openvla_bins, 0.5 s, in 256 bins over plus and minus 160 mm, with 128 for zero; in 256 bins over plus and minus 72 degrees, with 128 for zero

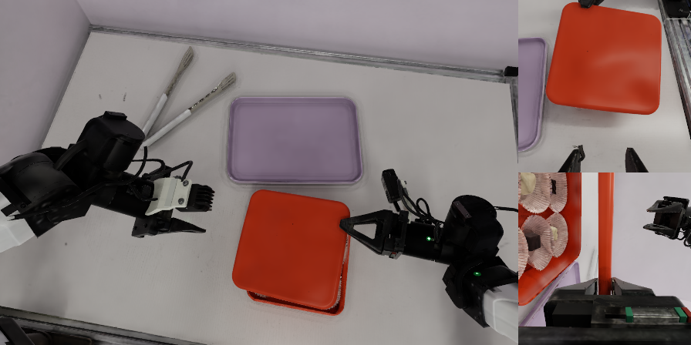R 154 93 618, -94 -16 32, -25 -32 -91, 13. L -96 74 574, 76 35 55, -14 92 -38, 30. Camera 758, -1 -37 -93

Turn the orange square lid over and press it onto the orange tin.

128 128 128 127 128 128 0 128 128 128 128 128 128 86
